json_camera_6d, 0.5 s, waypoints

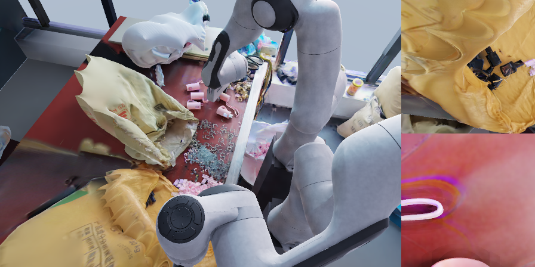R 95 -181 1287, 4 63 78, 54 -67 52, 47. L -27 276 643, 0 54 84, 19 -83 53, 78. Camera 1002, 0 -54 -84
{"right": {"position": [0.095, -0.181, 1.287], "rotation": [-0.843, -0.396, 0.365, 0.537, -0.668, 0.515], "gripper": 0.047}, "left": {"position": [-0.027, 0.276, 0.643], "rotation": [-0.983, -0.155, 0.103, 0.186, -0.828, 0.528], "gripper": 0.078}}

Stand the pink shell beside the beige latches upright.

{"right": {"position": [0.095, -0.180, 1.287], "rotation": [-0.844, -0.396, 0.362, 0.535, -0.670, 0.515], "gripper": 0.022}, "left": {"position": [-0.027, 0.276, 0.643], "rotation": [-0.982, -0.156, 0.103, 0.187, -0.828, 0.528], "gripper": 0.078}}
